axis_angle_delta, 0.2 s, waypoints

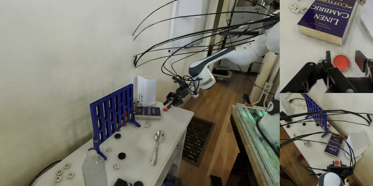R 452 -271 35, 60 50 -63, 64 -77 0, 49. Camera 326 569 503, 32 -85 -42, -93 -36 1

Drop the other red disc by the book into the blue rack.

position: 0.2 0.3 -2.1; rotation: -0.76 0.59 0.26 1.3; gripper: 4.9
